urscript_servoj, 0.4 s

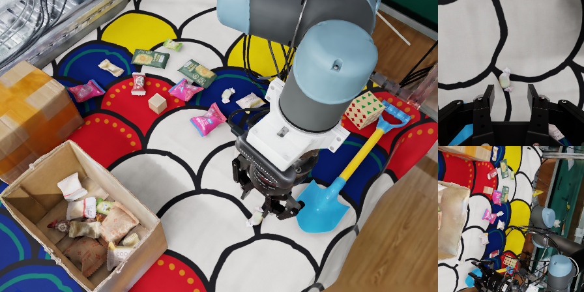R joints 17 -79 93 -108 -94 23, 529 250 95, 8 -5 -100, -7 -100 4, 47. Camera 784 327 744, -41 -28 -87, -62 79 4
servoj([0.2911, -1.3708, 1.6265, -1.8794, -1.6391, 0.3928])
rq_move(119)

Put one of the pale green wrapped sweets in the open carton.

servoj([0.3150, -1.3638, 1.6609, -1.9108, -1.6459, 0.3213])
rq_move(117)
